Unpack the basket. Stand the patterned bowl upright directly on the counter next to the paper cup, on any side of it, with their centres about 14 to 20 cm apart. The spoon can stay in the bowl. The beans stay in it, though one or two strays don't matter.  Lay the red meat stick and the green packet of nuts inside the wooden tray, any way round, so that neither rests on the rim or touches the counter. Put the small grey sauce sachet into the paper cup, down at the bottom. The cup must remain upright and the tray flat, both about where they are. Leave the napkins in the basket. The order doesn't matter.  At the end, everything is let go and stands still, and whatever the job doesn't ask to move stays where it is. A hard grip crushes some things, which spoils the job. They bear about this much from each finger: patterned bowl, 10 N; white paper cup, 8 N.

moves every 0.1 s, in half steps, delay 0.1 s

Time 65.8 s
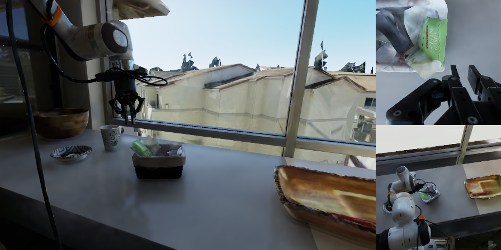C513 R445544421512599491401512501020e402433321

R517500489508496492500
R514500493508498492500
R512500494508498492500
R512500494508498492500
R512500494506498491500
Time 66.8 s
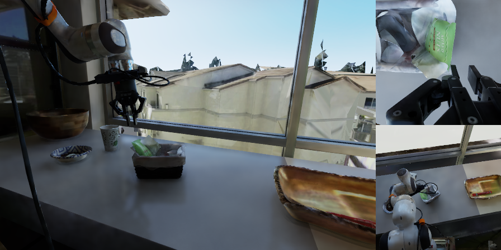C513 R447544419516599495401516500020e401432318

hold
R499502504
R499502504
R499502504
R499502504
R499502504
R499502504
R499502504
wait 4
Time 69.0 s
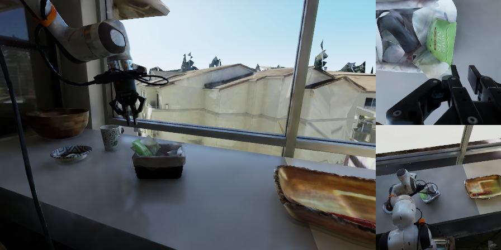C513 R448545420519598495402519501020e401432319

R489520487487502460500
R488522479483504457500
R491522475484504455500
R494520474484504453500
R496518474484504453500
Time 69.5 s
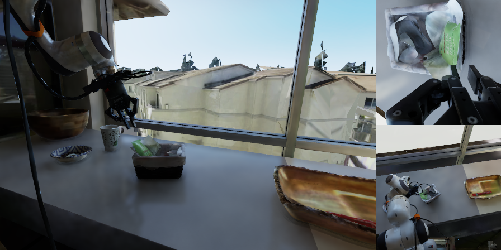C513 R446548419547587487412547499020e400433324

R498518475485504458500
R499518477486504464500
R509522479489504477500
R517524481493504486500
R524524483495502493500
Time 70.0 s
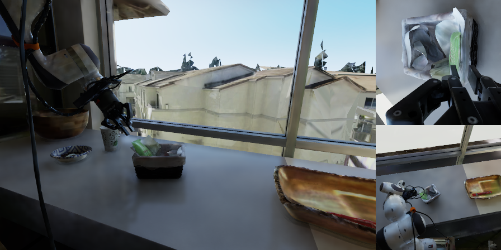C513 R446552417563576482423563497020e401434330

R529524482
R529522482
R524520483
R518518486
R513516489
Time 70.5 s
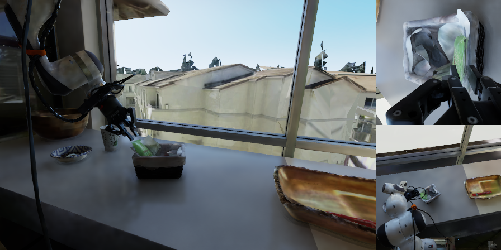C513 R450556415565573479425566497020e403435333

R509514490
R507512489
R505510489
R505508489
R505506489
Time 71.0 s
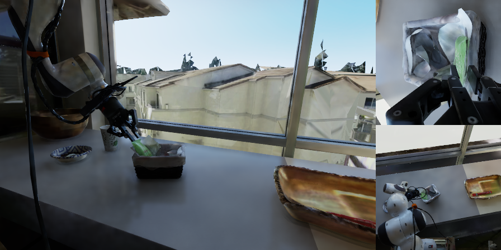C513 R452558415565573479425566497020e403435334

R502506490
R502504490500500502490
R500502492500500502490
R499498496500500500492
R498496498
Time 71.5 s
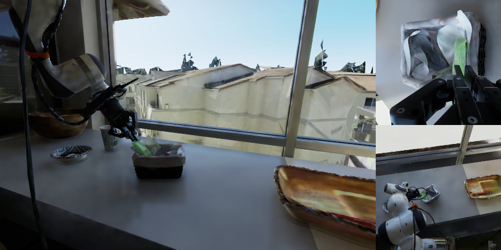C513 R452559414564574479424565497010e404435334

R498494498
R498494498
R498494498
R498496500
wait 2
R498500500500500500489
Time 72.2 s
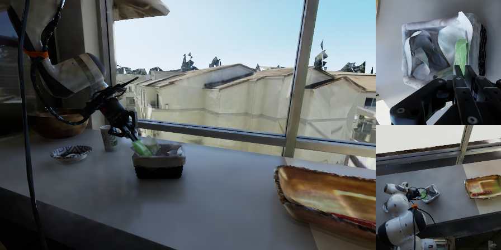C513 R452558414564574479424565497010e403435333

R498500500500500502489
R500500500500500500491
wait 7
R499488494
R501474486
R499456485
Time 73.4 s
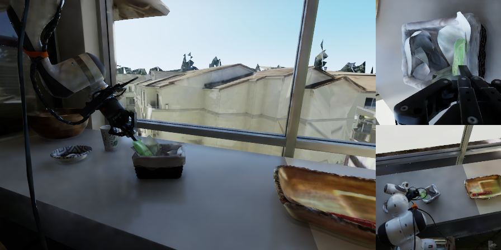C513 R452558414565574480425566497000e403435332

R500440484
R497424485
R497412485
R495406485
R495402487
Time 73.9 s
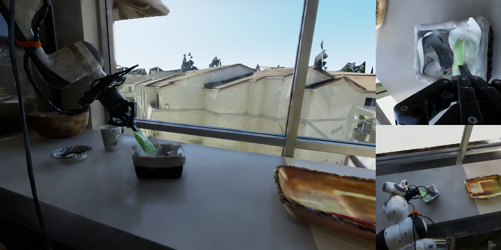C513 R453546413565574482424565497000e399433325

R496428489494502501499
R498456491494502501499
R499480494493502503499
R499494496493504503499
R499498496493504503499
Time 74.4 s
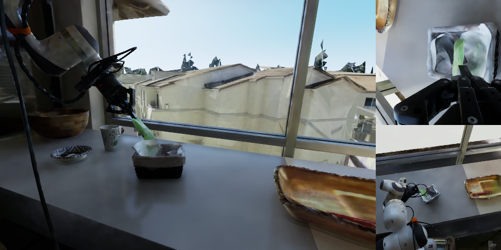C513 R452537413565574483425566497000e397432318

R497498495493504503499
R498498500494502501499
R499498504
R499500506
R499502506
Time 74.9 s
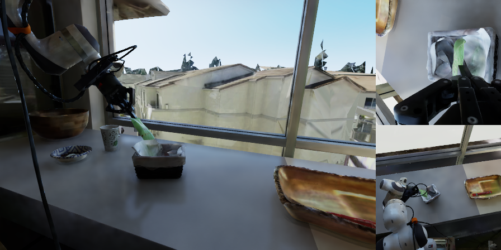C513 R452537411564574480424565496000e397432318

R499504504
hold
hold
hold
hold
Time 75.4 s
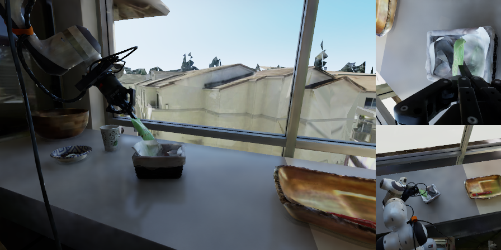C513 R452537412564574479424565496000e397432320

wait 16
R525500491
R547500482
R572500473500500498500
R589502471
R595504472
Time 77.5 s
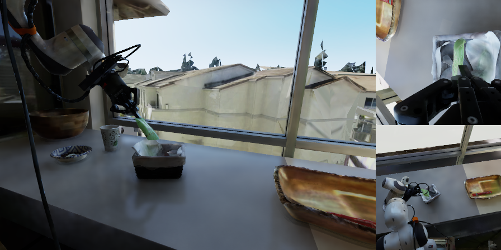C513 R458536409565573477425566498000e398432319

R594506474502494500499
R592506474504494501500
R590508475504492501499
R590508475502492500500
R590508475502492500500
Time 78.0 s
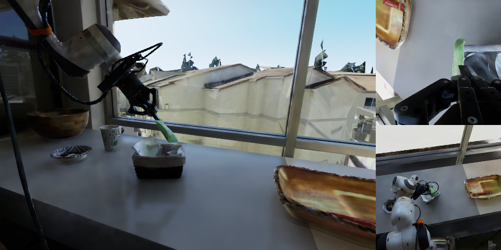C513 R478536402565572477426567500000e400432318

R590510475502492500499
R589512477502492500499
R589516477502492502499
R589520479502492502500
R590524482500492500500
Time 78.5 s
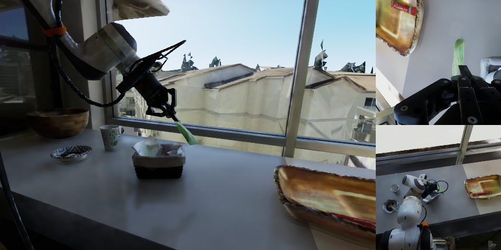C513 R492536396566571477427568501000e402432317

R594526485500494498500
R595528487501494496500
R599528490503496497500
R600528492503496495500
R602530493503498495500
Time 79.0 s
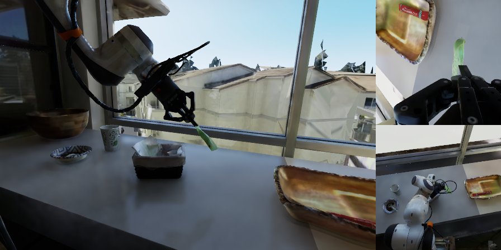C513 R508537389568570477429570501000e406433319

R602532493505498495500
R602536493505498495500
R604536493506498493500
R605538491504500493500
R605538491504500493499
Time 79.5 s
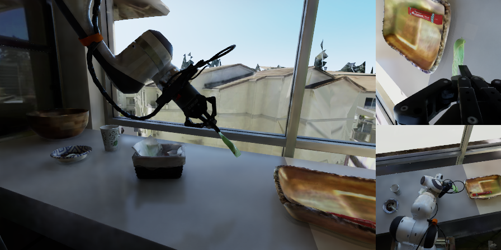C513 R526541383571567477432574504000e414434324

R604538493504498493500
R604538493506498493500
R605540491505498495500
R605540489505498495499
R607540490504498493500
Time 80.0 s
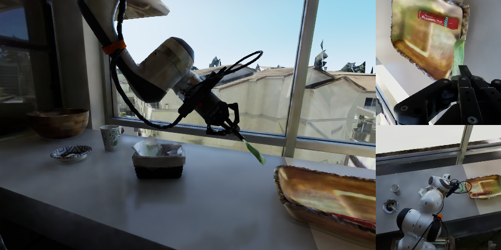C513 R541544378573564476436576507000e422437328

R607540492504498493500
R607540492504498493500
R607542492504496493500
R607542490504496493500
R607542490503496495500
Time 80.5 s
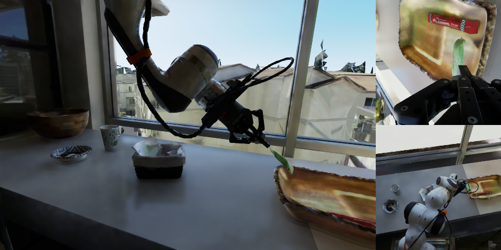C513 R560547372576560475440580511000e432443333

R607542490503496495500
R607542490504496493500
R607542490502496492500
R607544490502496492500
R609544492502496492500
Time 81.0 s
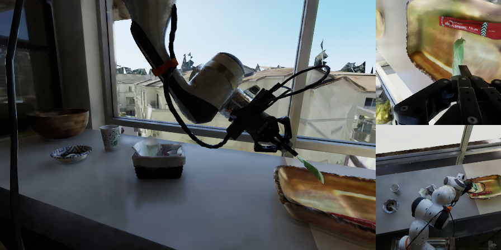C513 R574550367577558474444582513000e441449336

R609546492504496493500
R609546492504496493500
R607552492502494492500
R605556491502494492500
R580550502501492494500
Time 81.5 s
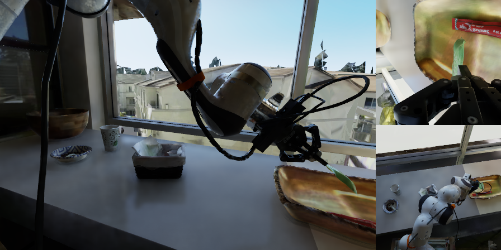C513 R591554361579554472448584517000e451458339

R564560507500492498500
R551564512500490500500
R544564514500490500500
R533566516500490500500
R525562516500492500500
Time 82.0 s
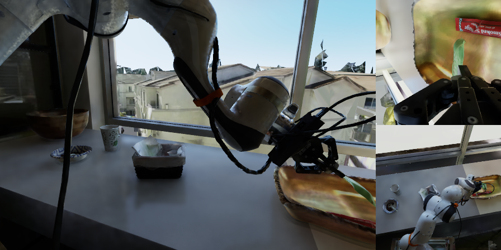C513 R600561358580553473450585518000e458467340

R519556517498492500500
R514546518498490500500
R512542517498490500500
R511540515498490500500
R509536516500490500500
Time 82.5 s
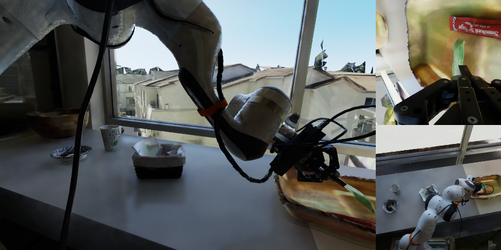C513 R602566359580553472450585518000e461471341

R507536516500490502500
R507536516498490502500
R507534516498492502500
R507532516498492502500
R507530516498492500500
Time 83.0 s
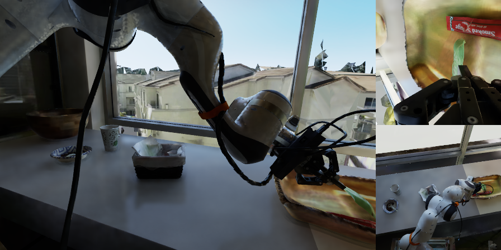C513 R602568359580553473450585518000e461472342

R507528516498492500500
R505528513498492500500
R505526513498492502500
R505522513500492502526
R505518513500492500526
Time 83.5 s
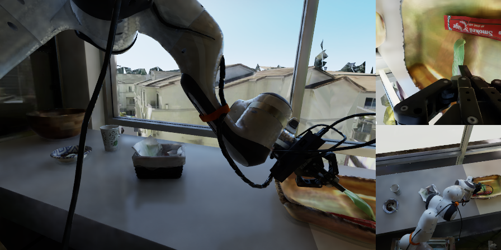C513 R602570359580553473450585517001e462474342

R504514511500494500524
R502512509498494500515
R501510506498496500507
R501506506
hold
